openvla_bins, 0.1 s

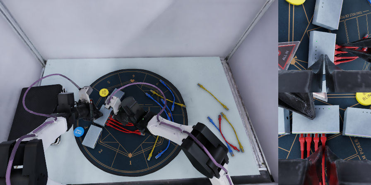R -117 122 849, -75 -1 66, 40 -80 44, 6. L -194 105 838, 55 -14 82, 83 0 -56, 0. Camera 837, 2 -47 -88

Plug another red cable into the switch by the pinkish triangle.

130 130 130 126 130 127 56 128 128 128 128 128 128 0
